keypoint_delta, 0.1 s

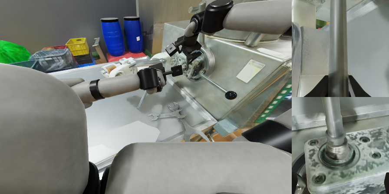R 211 211 509, 16 91 38, -37 -30 88, 89. L 81 280 448, 31 44 84, 24 82 -52, 19. Base. Camera 566, 0 72 70, 100 0 0

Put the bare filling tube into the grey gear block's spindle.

R500500500 L498502502498484510507515490 B500500500
